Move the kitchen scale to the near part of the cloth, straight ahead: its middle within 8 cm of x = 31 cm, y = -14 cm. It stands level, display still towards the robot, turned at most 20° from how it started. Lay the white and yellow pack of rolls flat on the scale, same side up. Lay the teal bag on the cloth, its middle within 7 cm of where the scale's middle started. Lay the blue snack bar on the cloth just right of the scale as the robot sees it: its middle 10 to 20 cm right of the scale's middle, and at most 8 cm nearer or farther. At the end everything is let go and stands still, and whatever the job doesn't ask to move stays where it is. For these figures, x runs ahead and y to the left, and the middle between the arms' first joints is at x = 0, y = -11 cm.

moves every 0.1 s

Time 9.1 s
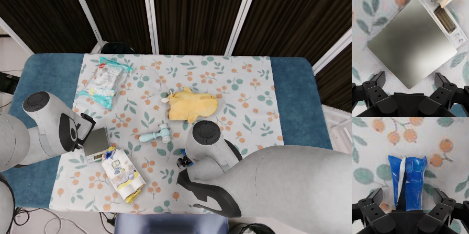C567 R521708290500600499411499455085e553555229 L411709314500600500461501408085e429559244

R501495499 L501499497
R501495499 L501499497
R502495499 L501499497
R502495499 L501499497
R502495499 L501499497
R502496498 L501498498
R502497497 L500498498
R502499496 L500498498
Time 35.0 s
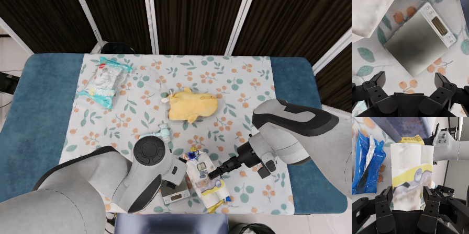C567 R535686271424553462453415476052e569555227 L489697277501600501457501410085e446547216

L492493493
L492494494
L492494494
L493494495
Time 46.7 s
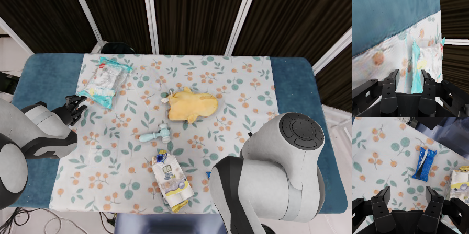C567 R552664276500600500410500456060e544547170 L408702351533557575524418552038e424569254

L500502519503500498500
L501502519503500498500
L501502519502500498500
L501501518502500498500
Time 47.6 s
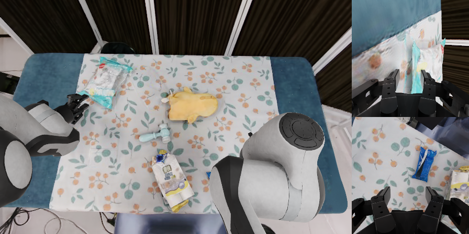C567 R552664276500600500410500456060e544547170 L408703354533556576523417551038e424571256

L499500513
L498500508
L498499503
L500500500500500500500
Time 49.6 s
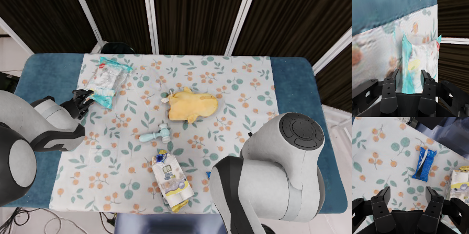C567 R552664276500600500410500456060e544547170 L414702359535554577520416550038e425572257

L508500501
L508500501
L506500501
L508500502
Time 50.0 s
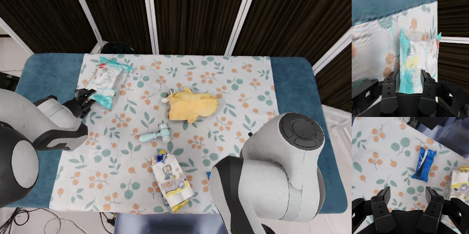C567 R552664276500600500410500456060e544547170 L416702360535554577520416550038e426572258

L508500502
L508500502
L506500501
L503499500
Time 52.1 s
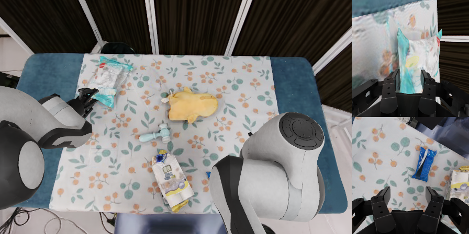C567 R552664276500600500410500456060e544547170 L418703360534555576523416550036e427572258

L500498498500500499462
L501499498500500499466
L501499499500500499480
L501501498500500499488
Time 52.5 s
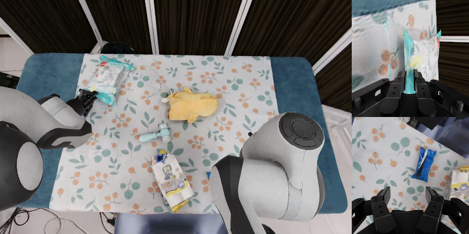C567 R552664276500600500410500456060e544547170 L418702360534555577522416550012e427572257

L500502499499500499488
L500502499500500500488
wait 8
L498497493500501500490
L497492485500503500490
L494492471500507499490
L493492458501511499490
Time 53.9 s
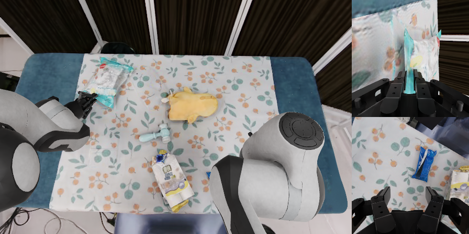C567 R552664276500600500410500456060e544547170 L417702356536554576522416549012e426570256

L492492451501514499490
L492492447502515499490
L493492447502516499490
L495491448502517499490
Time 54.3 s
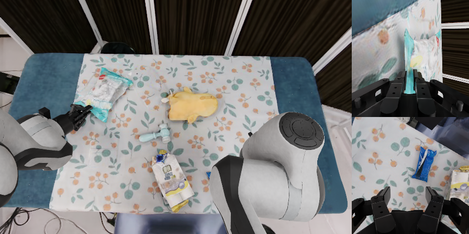C567 R552664276500600499410500456060e544547170 L413702341546553571527415545011e421567252

L498491461501514500490
L498491462501513500490
L498491461501514500490
L497492456502516499490
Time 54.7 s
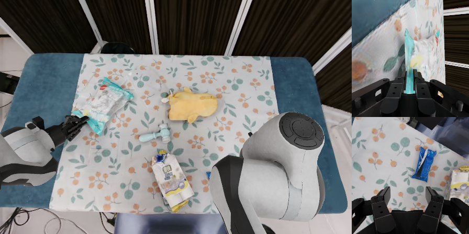C567 R552664276500600499410500456060e544547170 L412702331554552567531415541011e418565249

L496492464502513499490
L494492462502513499490
L494492460502514499490
L494491455502516499490
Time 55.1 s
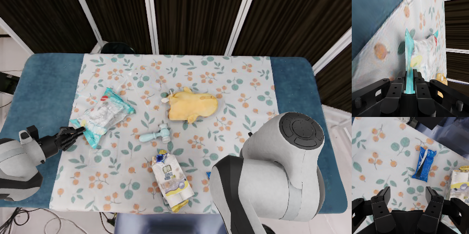C567 R552664276500600499410500456060e544547170 L410702318563550559535413535011e414565247

L494491464501513500490
L493492463501512500490
L495492465501512500490
L496492465501513500490
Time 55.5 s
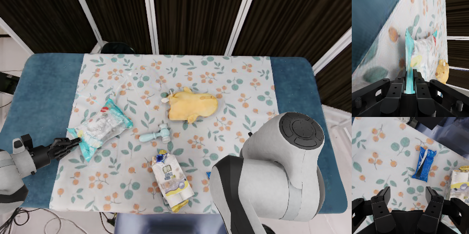C567 R552664276500600499410500456060e544547170 L408702308569549554538413531011e411564246

L495492468501512500490
L495492473501510500490
L495493478501508500490
L496493481501508500490
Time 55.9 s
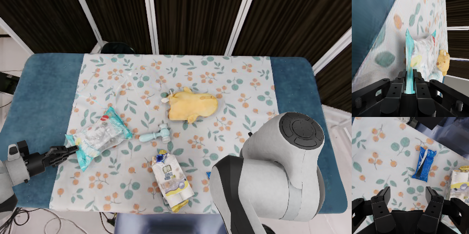C567 R552664276500600499410500456060e544547170 L406701299574548548539412526010e408564244

L497494484500507500490
L497494485500507500490
L496495486500506500490
L496495486500506500490
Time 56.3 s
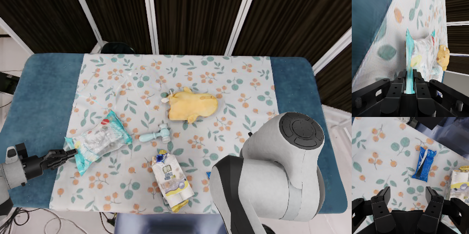C567 R552664276500600499410500456060e544547170 L406701296576547546540412525010e408564244

L495496486500506500490
L496496488500505500490
L496496491500504500490
L497497493499504501490
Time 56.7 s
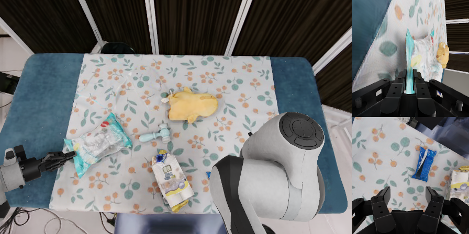C567 R552664276500600499410500456060e544547170 L406700294576546545540411523010e407564243

L497497494499504501490
L497497495499504501490
L497497495499504501490
L497497497499503501490
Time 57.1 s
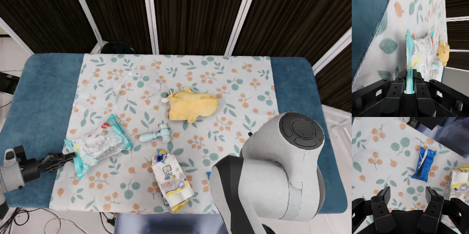C567 R552664276500600499410500456060e544547170 L406700293577547543541411523010e407564243

L496497499
L497498501
L497499502
L498500503
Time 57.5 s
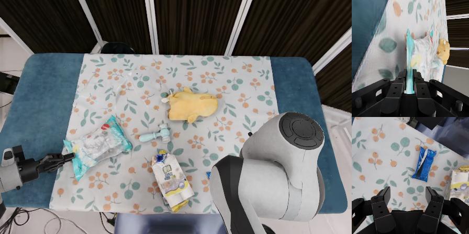C567 R552664276500600499410500456060e544547170 L405700293578547542542412522010e407563243

L499501502
L499501502
hold
hold
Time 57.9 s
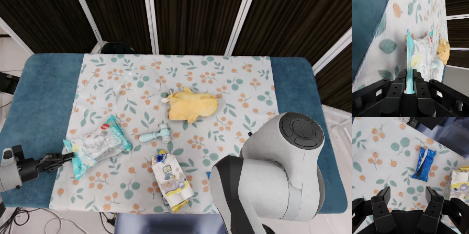C567 R552664276500600499410500456060e544547170 L405699293578547542542412522010e407563243

hold
hold
hold
hold
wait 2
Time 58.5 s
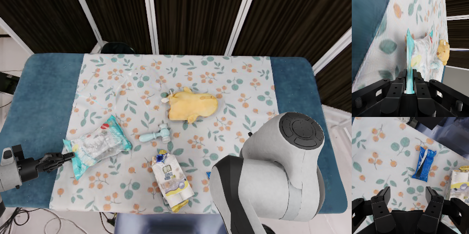C567 R552664276500600499410500456060e544547170 L405699293577547542541412523010e407563243

L501502500500500500521
L501502500500500500521
L501502500500500500521
L501502500500500500509
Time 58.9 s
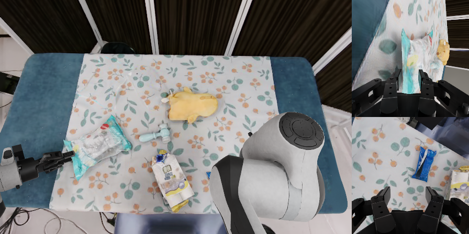C567 R552664276500600499410500456060e544547170 L405699293578547542541412523030e407563243

hold
hold
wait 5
L492499495
L484497491
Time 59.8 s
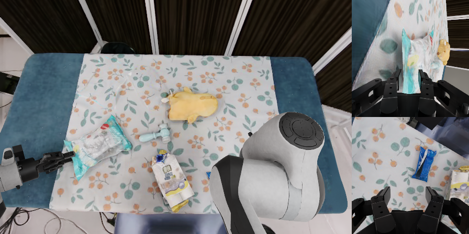C567 R552664276500600499410500456060e544547170 L405700293577547542541412523030e407564242

L478487488
L474478486
L477455488
L482435491
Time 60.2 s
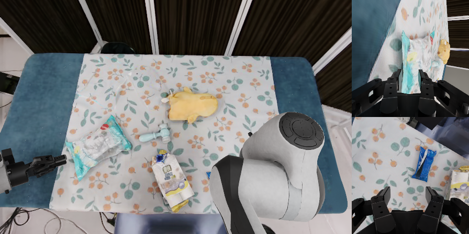C567 R552664276500600499410500456060e544547170 L398696289577548541542412524030e405562239

L490417495
L497430498
L503427497
L509438494
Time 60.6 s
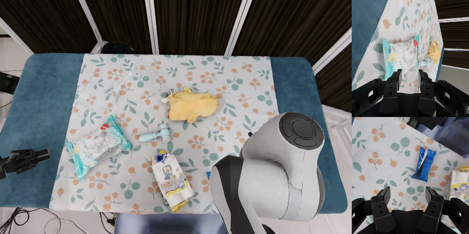C567 R552664276500600499410500456060e544547170 L393680290577549542542413524030e409554228

L512445492
L513461492
L513475492
L513486492
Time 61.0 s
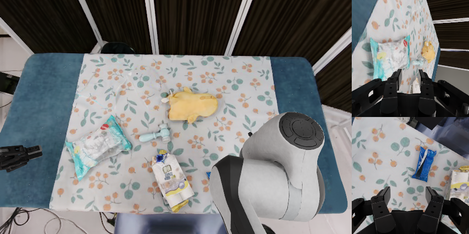C567 R552664276500600499410500456060e544547170 L393668290577548543542412523030e413549218

L512493492
L510494492
L509493494
L506492497
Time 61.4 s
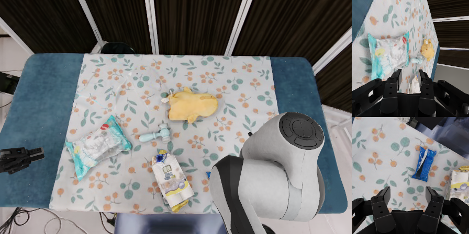C567 R552664276500600499410500456060e544547170 L395667288577548542541412523030e414549217

L503493499
L501495500
hold
hold
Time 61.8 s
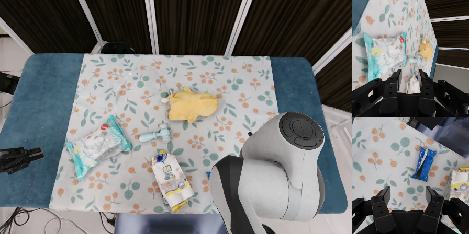C567 R552664276500600499410500456060e544547170 L396665288577547542541412522030e415548214

L499503500
L499503500
L499503500
L499503501
L498503501
L498503501
L498503501
L498503501
L498503501
L498503501
L498503501
L498502501
L498501501
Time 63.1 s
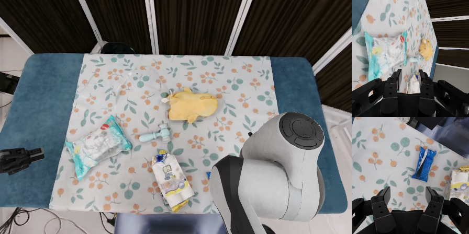C567 R552664276500600499410500456060e544547170 L396666288578547542541412523030e414548215

L498500502
L498500502
L498500502
hold
hold
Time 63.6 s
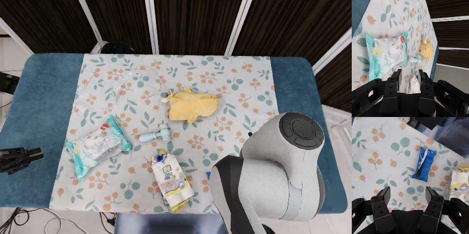C567 R552664276500600499410500456060e544547170 L396666288577547542541412523030e414548215

done
